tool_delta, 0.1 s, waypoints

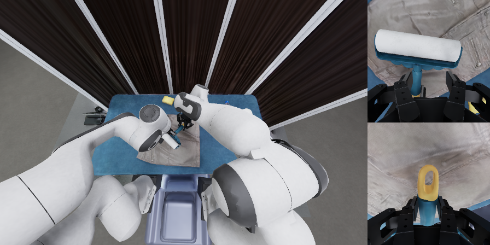R -6 745 241, -34 85 -41, 75 -2 -66, 29. L -89 653 186, 6 99 10, -82 -1 57, 53. Camera 874, 1 94 35, 100 -1 0

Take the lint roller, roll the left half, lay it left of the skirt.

R497494499499499496471 L481488512502499509501
